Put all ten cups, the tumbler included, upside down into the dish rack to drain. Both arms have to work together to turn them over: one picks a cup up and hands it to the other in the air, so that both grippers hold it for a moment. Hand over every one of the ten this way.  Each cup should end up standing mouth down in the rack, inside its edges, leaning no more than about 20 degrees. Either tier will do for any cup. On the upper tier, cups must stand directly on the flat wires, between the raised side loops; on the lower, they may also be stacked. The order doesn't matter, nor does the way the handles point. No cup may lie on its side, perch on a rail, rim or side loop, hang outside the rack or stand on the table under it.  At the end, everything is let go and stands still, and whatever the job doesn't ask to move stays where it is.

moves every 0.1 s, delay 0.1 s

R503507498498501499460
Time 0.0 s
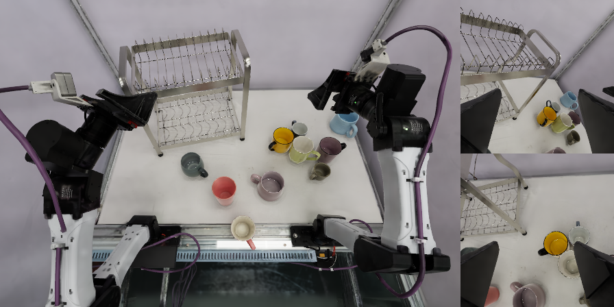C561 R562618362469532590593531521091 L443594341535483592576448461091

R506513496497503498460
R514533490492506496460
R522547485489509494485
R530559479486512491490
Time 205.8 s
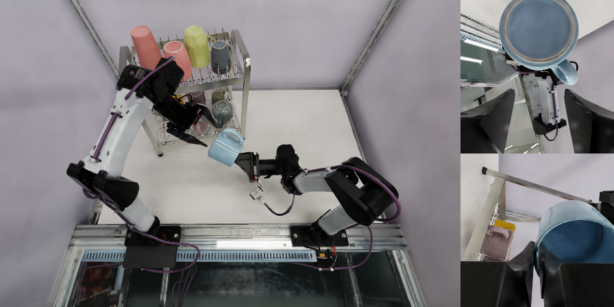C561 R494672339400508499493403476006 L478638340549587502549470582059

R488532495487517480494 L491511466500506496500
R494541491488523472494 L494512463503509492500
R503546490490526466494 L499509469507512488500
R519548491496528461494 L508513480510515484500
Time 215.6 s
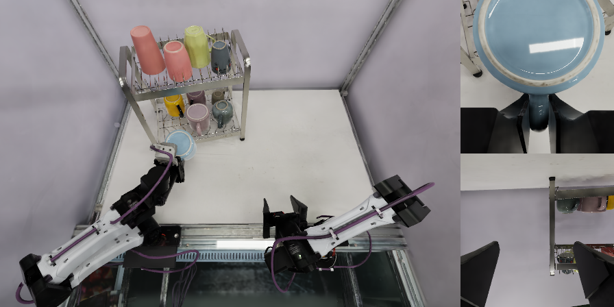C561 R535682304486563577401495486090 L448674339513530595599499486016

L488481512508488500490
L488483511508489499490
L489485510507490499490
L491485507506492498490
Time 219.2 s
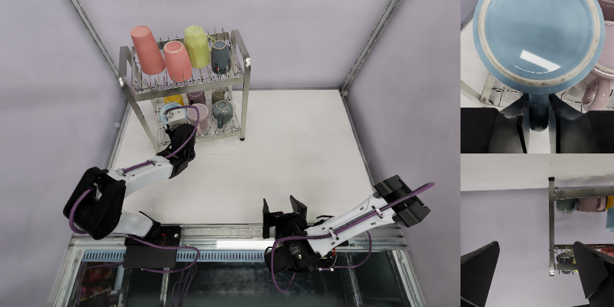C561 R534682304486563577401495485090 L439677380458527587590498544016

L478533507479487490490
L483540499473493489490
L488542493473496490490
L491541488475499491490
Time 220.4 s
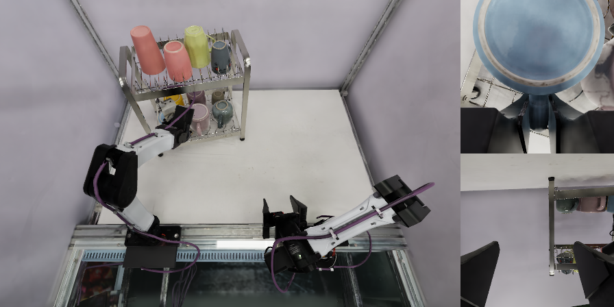C561 R534682304486563577401495485090 L435692384460560570585496552016

L491502494498497503490
L492501495498498503490
L493501496499498503490
L494501496499498503490
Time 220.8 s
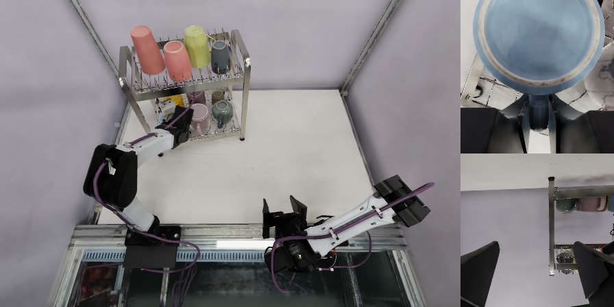C561 R534682304486563577401495485090 L434692384459560569585497553016

L495501496499499502490
L496500497
L498500498
L498500498
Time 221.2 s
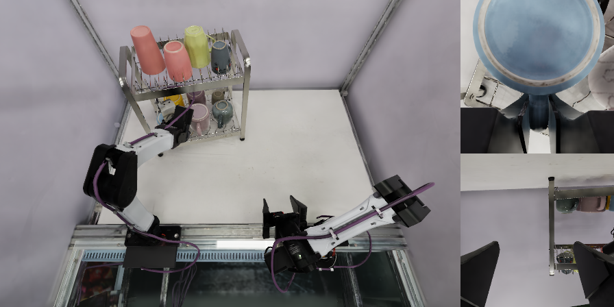C561 R534682304486563577401495485090 L433692383457560568584498554016

L499500498
L499500498
L499500498
hold
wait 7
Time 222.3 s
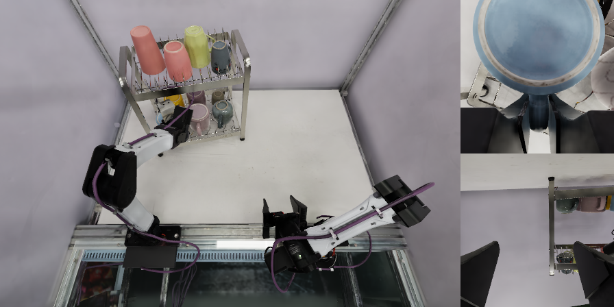C561 R534682304486563577401495485090 L432692382457560568584499554016

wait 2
L501501501500500500524
L501501500500500500524
L501501501500500500522
L503505499
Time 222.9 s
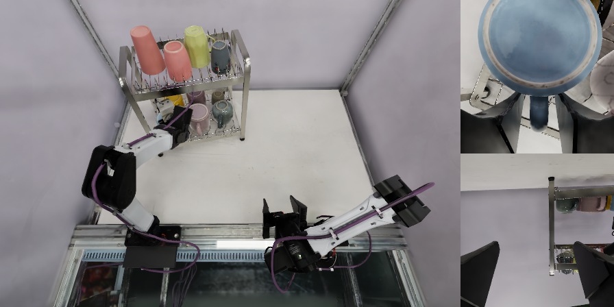C561 R534682304486563577401495485090 L432690383456558569583498555038

L504509498497501500500
L503509498497501500500
L503509498497501500500
L502506497497501500500
L503502497497501499500
L505493493498501500500
L507485489500501501500
L512476480506502505500
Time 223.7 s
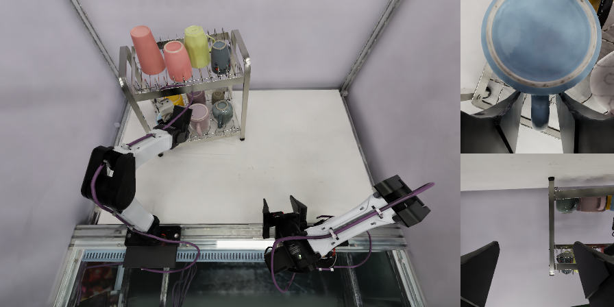C561 R534682304486563577401495485090 L432690382456558568583499555039

L518466473514503508500
L519469457518509509500
L516477448520515509500
L508481443517518507540
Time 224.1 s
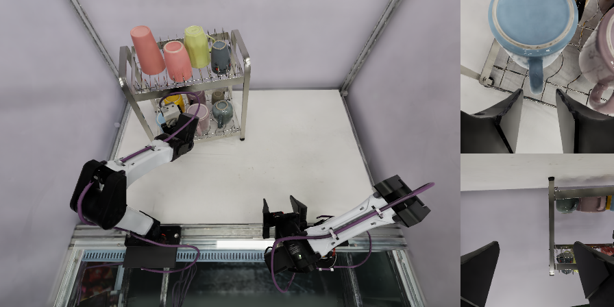C561 R534682304486563577401495485090 L438684373458548577588499548039

L506478445516519505540
L503471452512514502540
L500472455507509502514
L496482465501503503509
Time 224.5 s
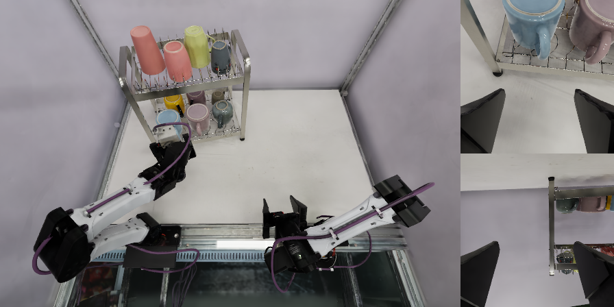C561 R534682304486563577401495485090 L440675355473532591595493530086

L492498471495500506500
L491507482493499506500
L494508489494499505500
L497503494497499502500
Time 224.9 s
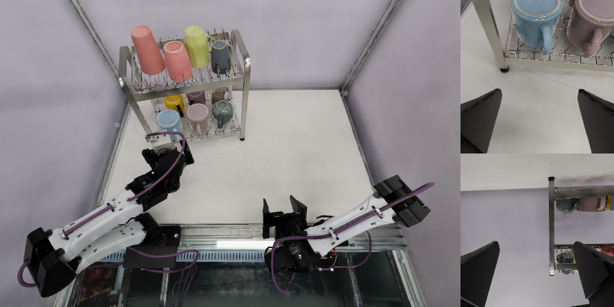C561 R534682304486563577401495485090 L439672347475531592596496528090

L500501497
L501500498
L502499499
L502499499
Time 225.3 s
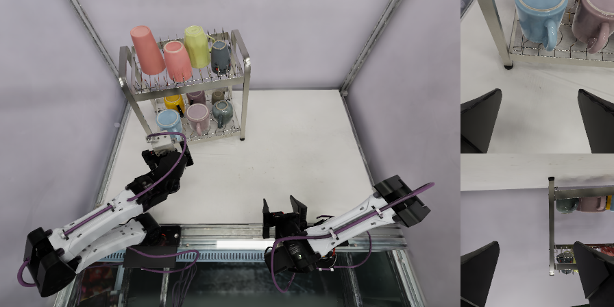C561 R534682304486563577401495485090 L438673346473532591596498529090

L501498500
hold
hold
hold
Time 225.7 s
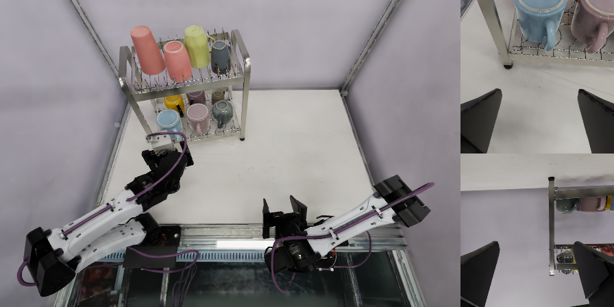C561 R534682304486563577401495485090 L439672346474532591596497529090

hold
hold
hold
hold
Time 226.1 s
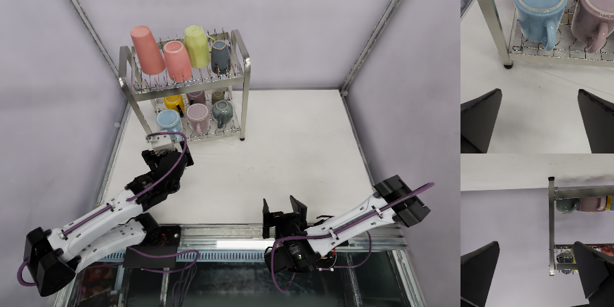C561 R534682304486563577401495485090 L439672346474532591596497529090

hold
hold
hold
hold
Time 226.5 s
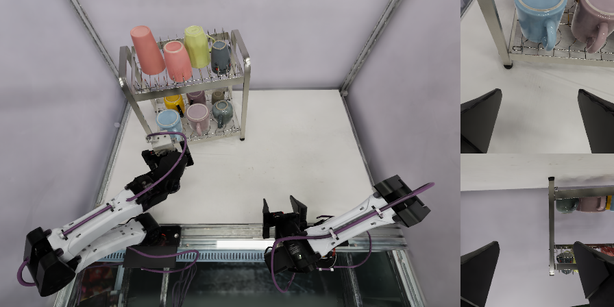C561 R534682304486563577401495485090 L439672346474532591596497529090

hold
hold
hold
hold
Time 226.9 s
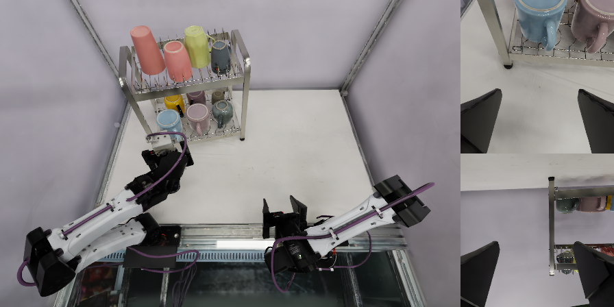C561 R534682304486563577401495485090 L439672346474532591596497529090

done
